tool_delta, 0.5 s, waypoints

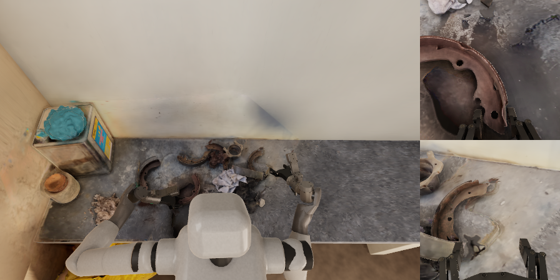R 375 1110 566, -20 61 77, 97 1 24, 72. L -147 1218 417, 71 70 11, 17 -1 -99, 33. Camera 1244, 1 83 56, 100 -1 0

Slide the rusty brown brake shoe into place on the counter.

L502459495477500524467
